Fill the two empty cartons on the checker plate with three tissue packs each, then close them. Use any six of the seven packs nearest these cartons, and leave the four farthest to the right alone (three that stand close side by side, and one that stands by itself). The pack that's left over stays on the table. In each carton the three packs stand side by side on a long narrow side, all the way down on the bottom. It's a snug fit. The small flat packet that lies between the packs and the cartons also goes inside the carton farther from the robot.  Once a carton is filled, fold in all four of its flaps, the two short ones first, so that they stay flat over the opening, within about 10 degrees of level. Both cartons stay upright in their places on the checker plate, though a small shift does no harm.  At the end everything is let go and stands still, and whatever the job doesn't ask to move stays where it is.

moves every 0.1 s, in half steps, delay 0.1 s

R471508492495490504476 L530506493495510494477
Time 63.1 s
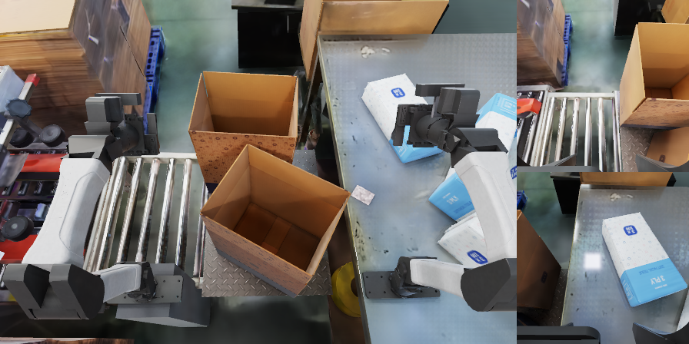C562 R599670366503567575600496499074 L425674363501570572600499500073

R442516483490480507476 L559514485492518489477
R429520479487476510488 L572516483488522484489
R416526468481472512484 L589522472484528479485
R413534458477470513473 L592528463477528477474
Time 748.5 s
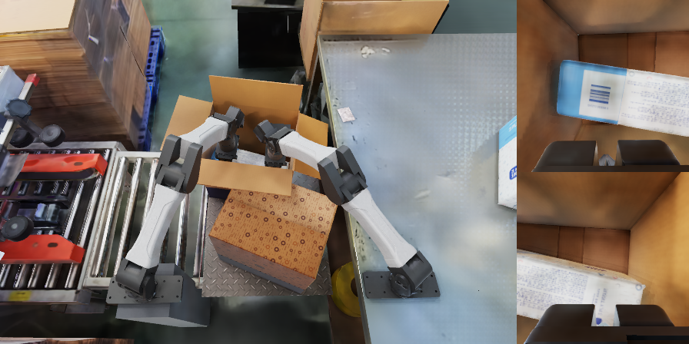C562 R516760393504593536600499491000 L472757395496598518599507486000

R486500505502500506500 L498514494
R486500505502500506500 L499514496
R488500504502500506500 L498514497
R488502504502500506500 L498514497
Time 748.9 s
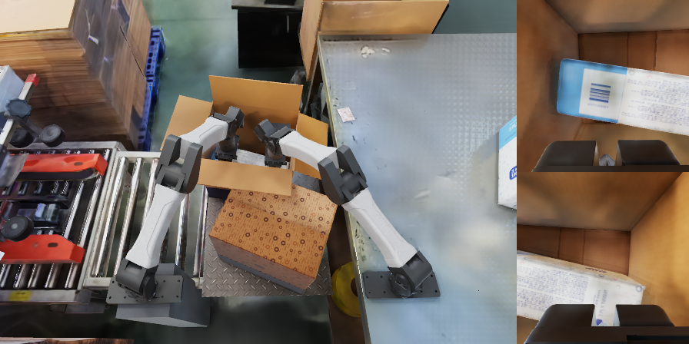C562 R515760393503593537600500491000 L471757395496598518599507486000

R491502502 L498514497
R496502498 L499514496
R499502496 L498512497
R501504494 L498512497
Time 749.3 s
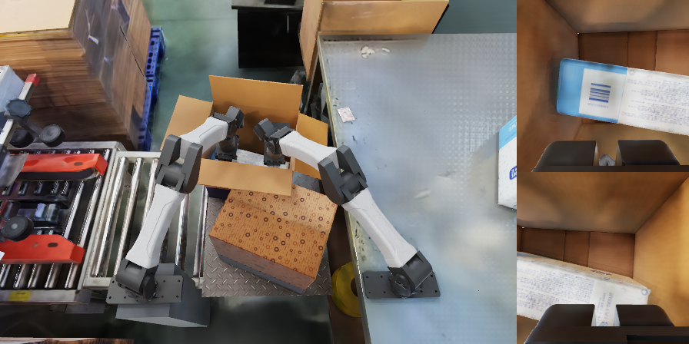C562 R514760394501592538600503492000 L471757395496598518599507486000

R502502493 L499510498
R502502496 L500504500
R502502496
L501496504
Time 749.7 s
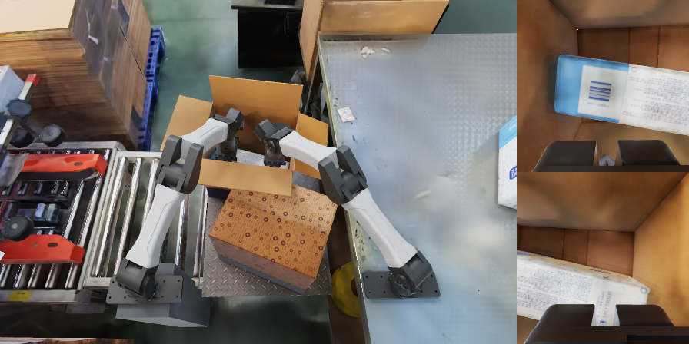C562 R514761394501593538600502491000 L471759394495599516599507486000

L501496504
L502496503
L502496503
L502496503
L501496504
L501496504
L501496504
L502496503
R494502482486498508500 L503500533513500498500
R486504465475496517500 L504502565526502495500
R487504462473496518500 L503504570529502495500
R489506456469498519500 L501506587535502496500
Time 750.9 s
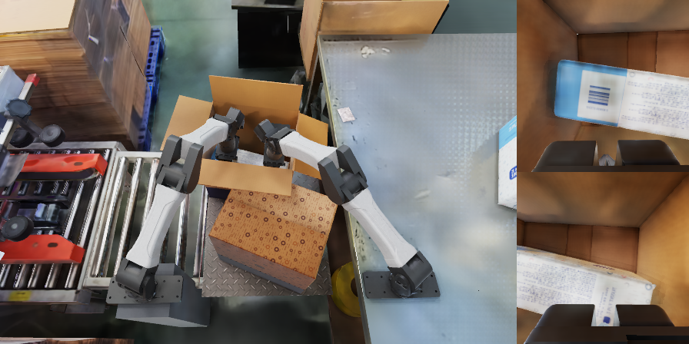C562 R513761392497594534599506492000 L472759396497598520599506486000

R491506452466498518500 L497508592538502497500
R498510461471498512500 L491512577530502500500
R501514472479498506500 L485514554522502503500
R504530485488500501500 L484522535514502505500
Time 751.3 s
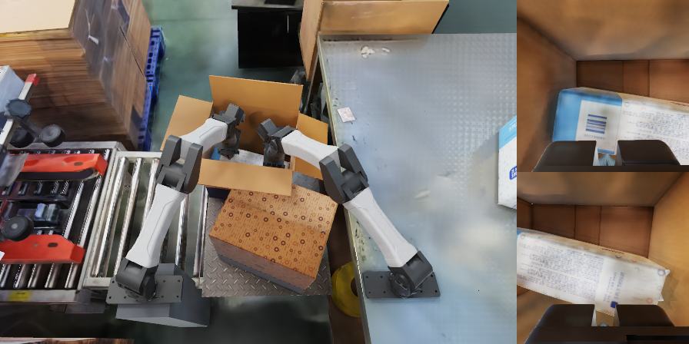C562 R510760387487597522599515492000 L474759406501594533599503487000

R506550491492500499500 L485530524509502506500
R510570493495502494500 L484536515505502506500
R511588494498504491500 L482538509503502508500
R509586498508506487500 L479540499499502508500
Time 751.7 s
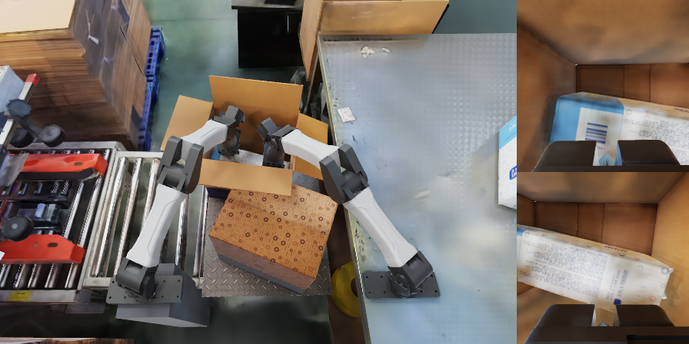C562 R509760387486597522598516492000 L474763406501594533599503487000

R506576505514506482500 L476542491497502510500
R512562519518506484500 L474546482494504509500
R511556524518504487500 L469554473490504510500
R514554532519504488500 L471554475490504510500
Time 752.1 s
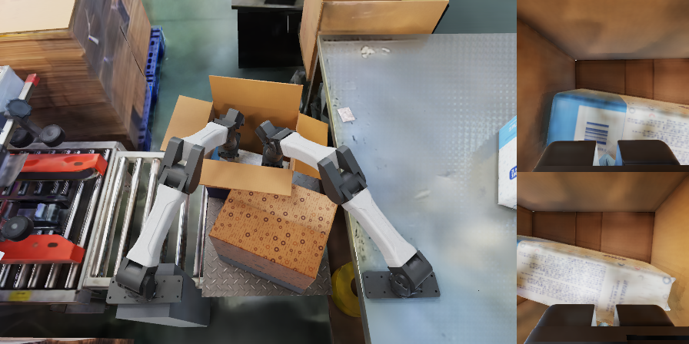C562 R509763391488595530598515491000 L474765405501595532599504487000

R519552538519506488500 L470552477493504510500
R523554537521506484500 L470552480493504510500
R528554537523506480500 L471552482494504509500
R532556536521506479500 L471552485496504511500
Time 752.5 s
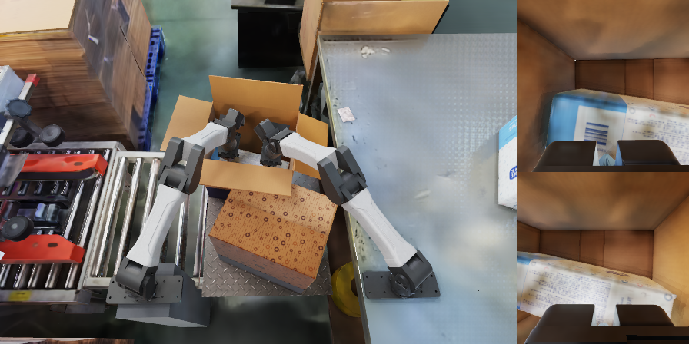C562 R508762396490591540598515490000 L473766405501595532599504487000

R535560533519506478500 L472552486496504511500
R536562531516504481500 L470552487497504510500
R535564529514504482500 L472552489497504510500
R533562527514502482500 L471552492500504510500
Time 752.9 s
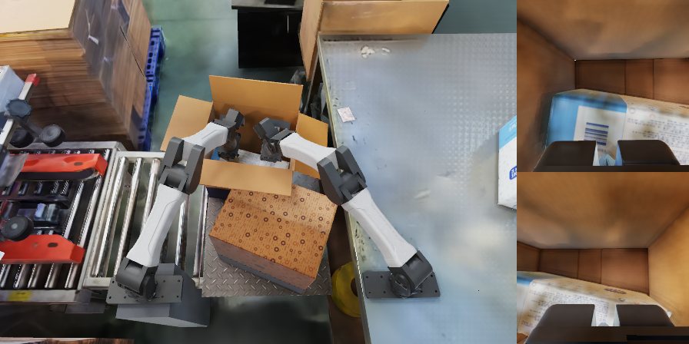C562 R510761403495586550598513487000 L473766405501595532599504487000

R532560529515500484500 L472552493500504510500
R531556531515500484500 L472554496502504509500
R533558533515502484500 L473554498502504509500
R537564525511502482500 L473554498502502509500
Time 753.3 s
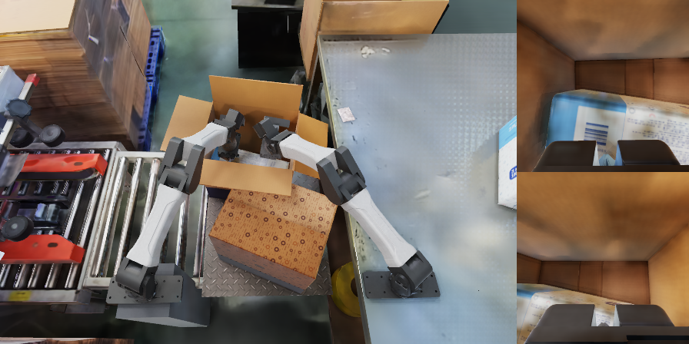C562 R509760407496582557598513488000 L473766405501595532599504486000

R537566522510502483500 L473554501503502508500
R529564505504500485500 L474552499503502508500
R521558491496500488500 L473552498502502509500
R519568458483496488500 L476540505506502508500
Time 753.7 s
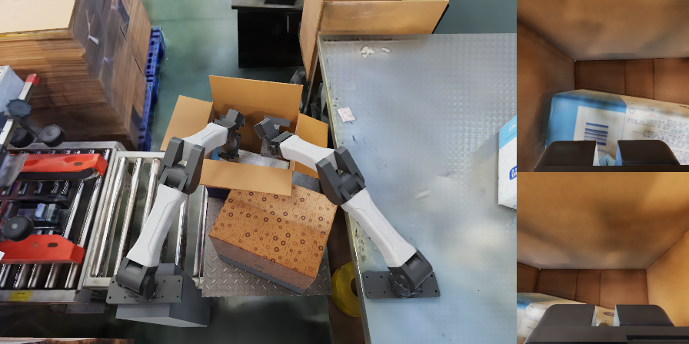C562 R511761410498579561599512488000 L473766405501595532599504486000

R516578428471492485500 L479530516508502507500
R516578422470490483500 L479528516509502506500
R520574417468492484500 L484504532516502505500
R518564418469492486500 L488486544521500504500
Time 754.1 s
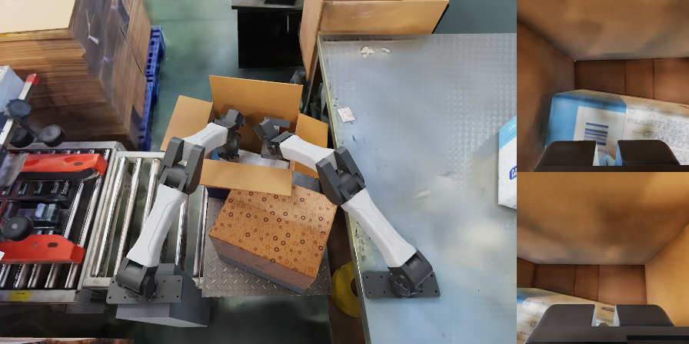C562 R511763407498582558599510488000 L473766405501595532599504486000

R518556424470494487500 L490478550522500503500
R514526442477496490500 L489472551522500503500
R513512445479496489500 L489466551524500502500
R515504446479496489500 L490462550524500502500
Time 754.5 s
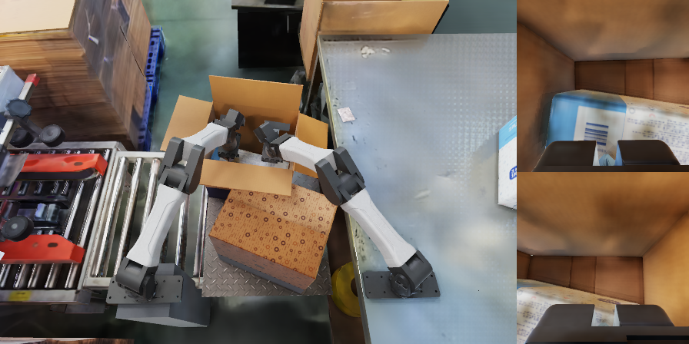C562 R512765403499585553599508489000 L474766406501595533599504486000

R510498457484496489500 L490460550524500502500
R506490468490496493500 L490458550524500502500
R502486476492496496500 L491456552524500502500
R500484480494496495500 L491454552524500502500
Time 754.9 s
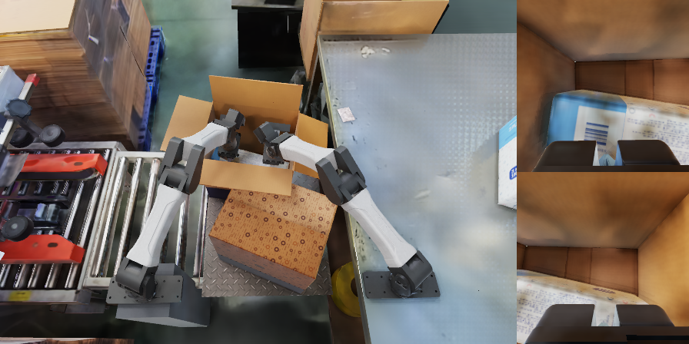C562 R513764400501587550599505489000 L474766406501594533599504486000

R500486483494496495500 L491452552524500502500
R501488482494498495500 L491448552524500502500
R501488482494498495500 L491448552524500502500
R499490486495496496500 L491448552524500502500
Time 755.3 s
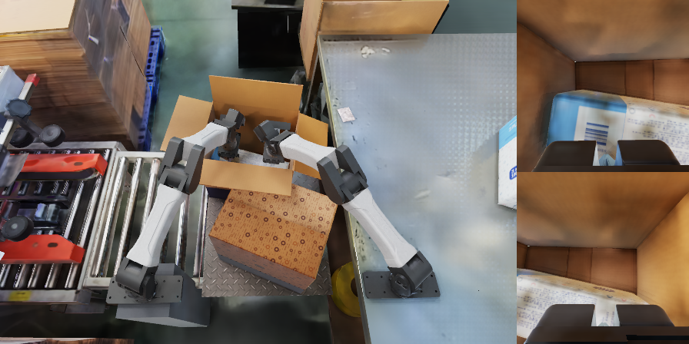C562 R513761400501587549599505489000 L473766406501594533599504486000

R498492487 L491450552524500502500
R498496487495496496500 L490450550524500502500
R499500486495498496500 L491454544521500501500
R499502486495496496500 L492466526511500502500
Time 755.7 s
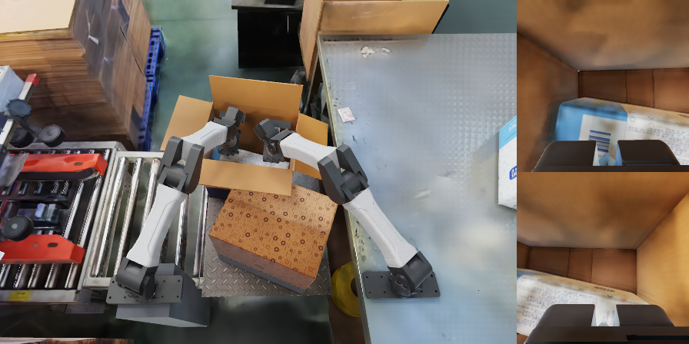C562 R513760400501587549599505489000 L473762410500592540599505486000

R499502486495496496500 L496486508
R499500488 L500504493
R497500490 L501512484494502502500
R496498495 L504512485493502500500
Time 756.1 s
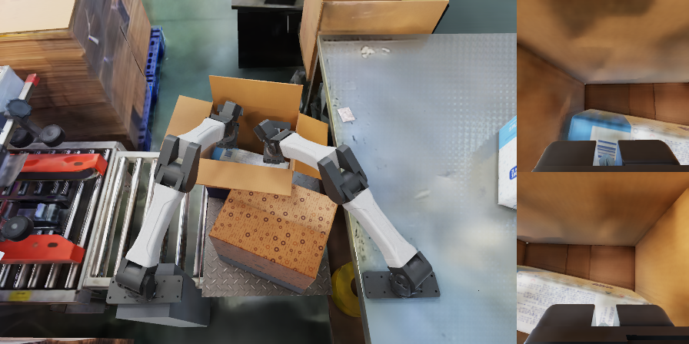C562 R514760398502588547599504490000 L472758414500589545599507487000

R496496501 L502512486493502500500
R498496504 L502512486493502500500
R498496507 L502512486493502500500
R499498506 L502512486
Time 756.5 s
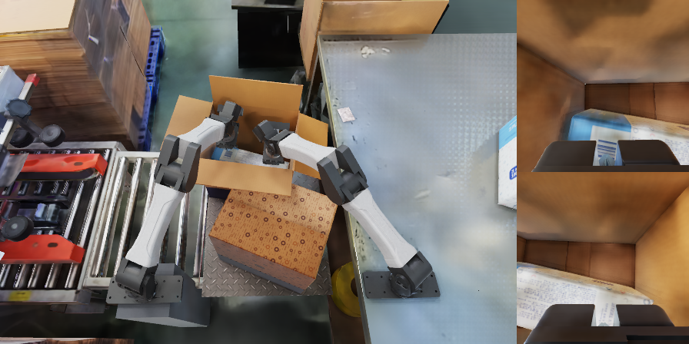C562 R513760398502589546599503490000 L472758414500589545599507487000

R501500504 L502510489
L502510493
L502508496
L502508499
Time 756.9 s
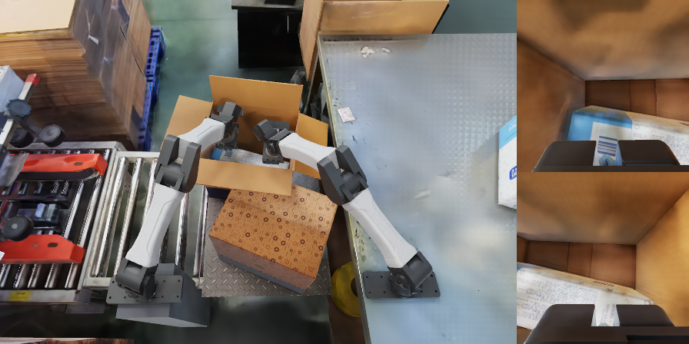C562 R513760398501588547599504491000 L472758413499590543599507487000

L503508500
L502508499
L500510497
L499512496
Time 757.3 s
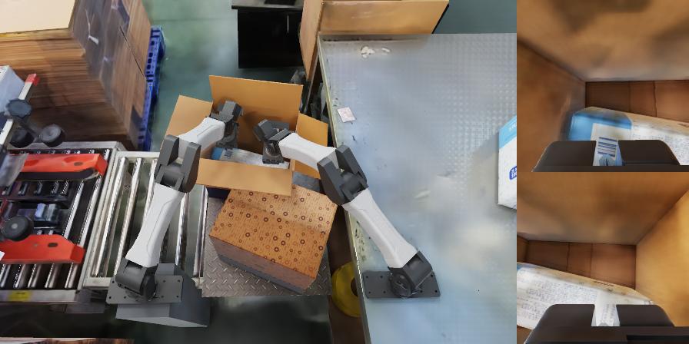C562 R513760398501588547600503491000 L472757413499590544599507487000

L501512494
L501512494
L500506497
hold
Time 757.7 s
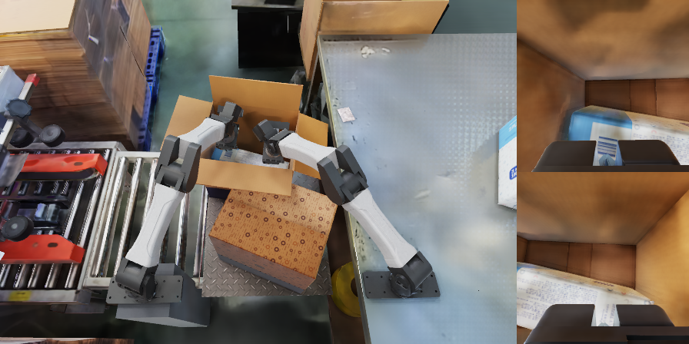C562 R513760398501588547600503491000 L472759413499590543599507487000

hold
hold
R493504475488500507500 L499502496
R489506448472496513500 L499502488496498501500
R486508425459494519500 L497504482493498500500
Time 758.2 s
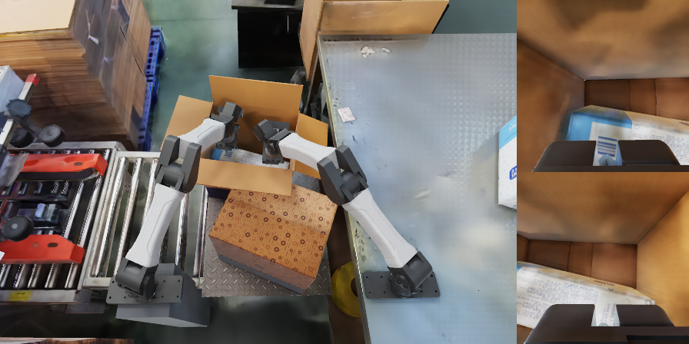C562 R512760397498589545600506492000 L472759413499590543599507487000

R486506408449494519500 L495504476490498503500
R488504404446496518500 L495504476488498501500
R492502406448498517500 L495504476488496501500
R494504436462502513500 L498506484493496500500
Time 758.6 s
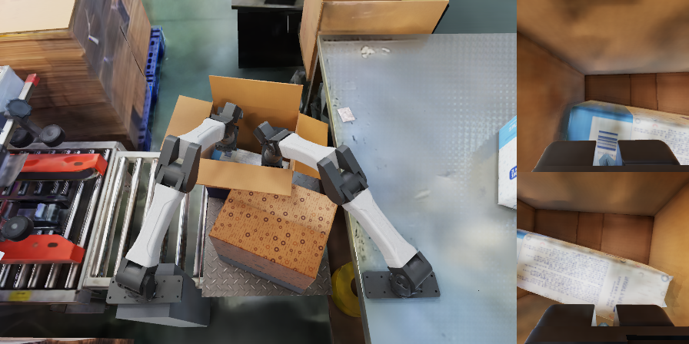C562 R509761385488596525599514496000 L471759410499592538599507486000

R498510464476504508500 L500506490
R504530482485506504500 L501508494
R508546487488508501500 L499510496
R510552490490508497500 L499512496
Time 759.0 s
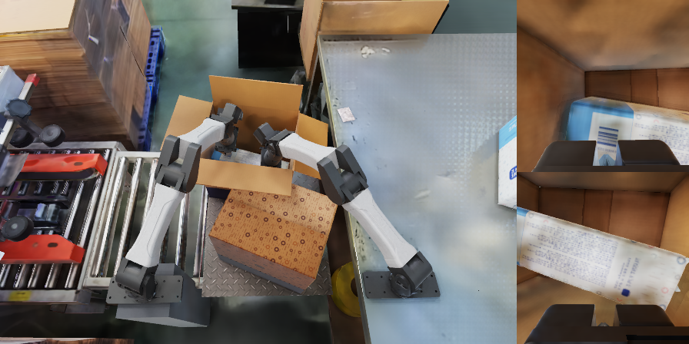C562 R507761382483597518598518496000 L471760409498593537599508486000

R511562492492508496500 L500512497
R514570492492508493500 L499510498
R517574490492508493500 L500508500
R517568490492508493500 L501504502
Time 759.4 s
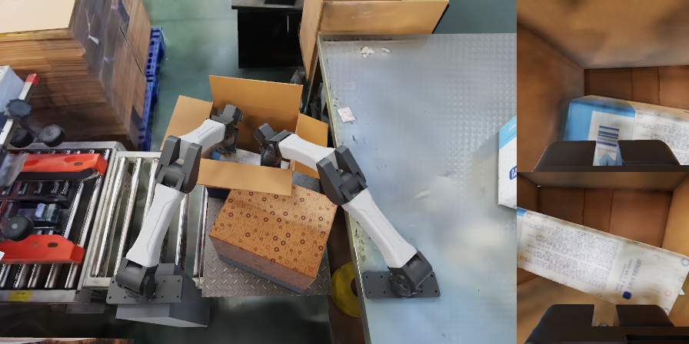C562 R507763382483597518598518496000 L471761409498593536599508486000

R518558497497510490500 L502504503
R518552504503510488500 L502504503
R520550510506510485500 L502504503
R520550507505510486500 L502502503
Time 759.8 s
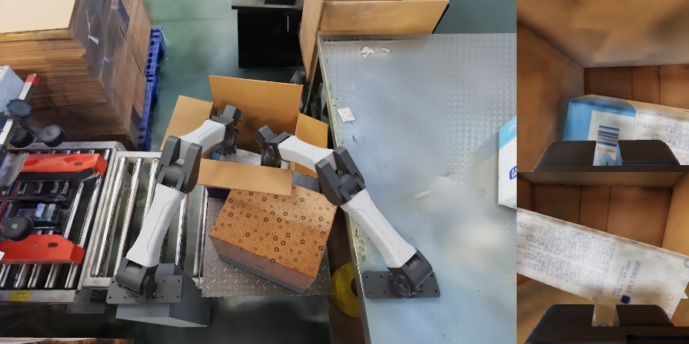C562 R507765382484597518598517496000 L470762408498593536599508486000

R520548507503510488500 L504498505
R522546506502510489500 L504496505
R520546503500508490500 L502496503
R519546498498508491500 L502496503
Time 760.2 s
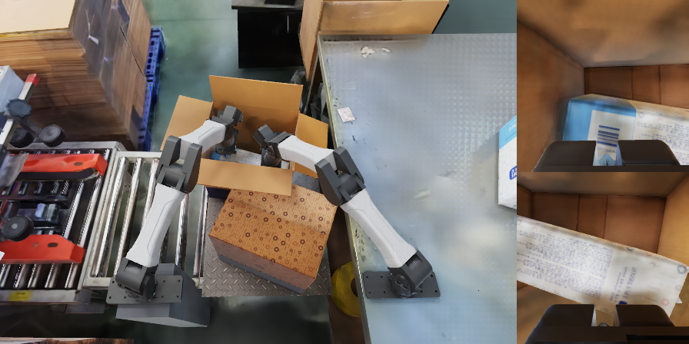C562 R508765384486597522599515495000 L470762408498593536599508486000

R518548497498508491500 L501498504
R518548494498508491500 L502498503
R518548494498508491500 L501498504
R517548492496508491500 L501498504
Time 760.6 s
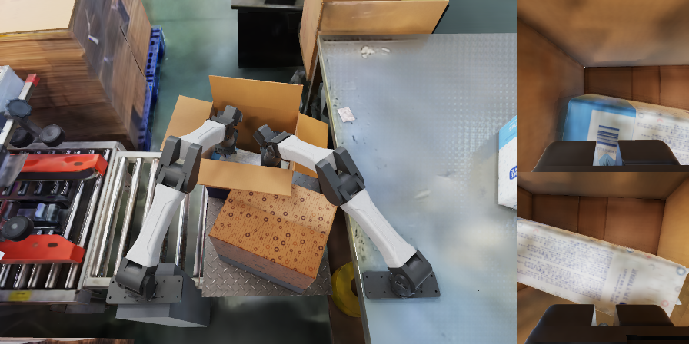C562 R508765385487596523599515495000 L471762408498593536599507487000

R517546490496506491500
R514534489495504494500
R510512493
R508504497
